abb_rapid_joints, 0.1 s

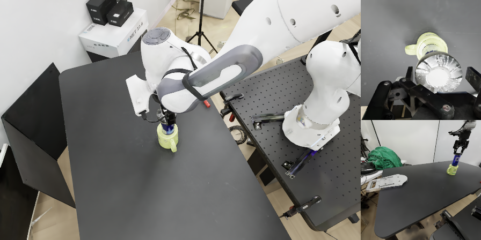R joints 31 23 -57 -129 28 137 141, 478 -234 208, 0 0 -100, -10 -100 0, 87. Camera 617 196 894, -22 -48 -85, -91 42 0
MoveAbsJ [31.2,22.6,-57.0,-129.1,28.1,137.3,140.6], vmax, fine, tool0;
g_MoveTo 86.8;

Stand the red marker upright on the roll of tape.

MoveAbsJ [33.2,20.6,-59.4,-128.9,25.5,135.5,142.3], vmax, fine, tool0;
g_MoveTo 87.2;
